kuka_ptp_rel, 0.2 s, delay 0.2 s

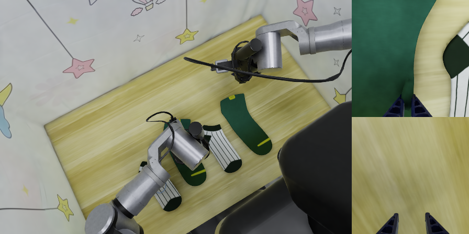R joints -67 -65 82 -98 -62 52 -96, 426 -254 60, 28 7 -96, 89 -40 23, 28. L joints -46 38 -62 -111 52 81 18, 247 40 35, 0 -18 -98, -7 -98 18, 9. Camera 177 166 1002, 22 -14 -97, -55 -83 0

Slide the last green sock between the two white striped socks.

R: GRIP(28.1)
L: PTP_REL {A1 1.53, A2 0.39, A3 0.07, A4 -1.35, A5 -1.60, A6 -0.27, A7 -2.72}
L: GRIP(0.0)
